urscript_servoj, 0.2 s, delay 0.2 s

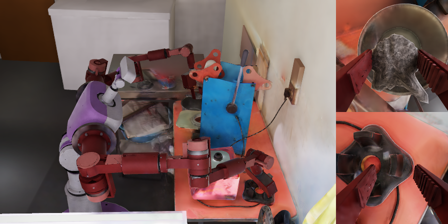R joints 40 77 -28 -50 104 49 18, 852 -233 68, 40 14 -91, 32 -95 0, 51. L joints -19 40 -32 -77 -84 92 31, 698 518 141, 17 -24 -96, -81 -59 0, 56. Base. Camera 224 -1355 1332, 13 82 -56, 99 -15 0
servoj([0.7002, 1.3448, -0.4944, -0.8812, 1.8238, 0.8591, 0.3087]) # right
rq_move(114) # right
servoj([-0.3290, 0.6939, -0.5510, -1.3378, -1.4745, 1.6041, 0.5338]) # left
rq_move(100) # left
set_base([0.000, 0.000, 0.0000])

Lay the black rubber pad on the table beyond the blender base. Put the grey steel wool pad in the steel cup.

rq_move(148) # right
servoj([-0.3212, 0.7068, -0.5398, -1.3426, -1.4677, 1.5900, 0.5184]) # left
rq_move(130) # left
set_base([0.000, 0.000, -0.0002])
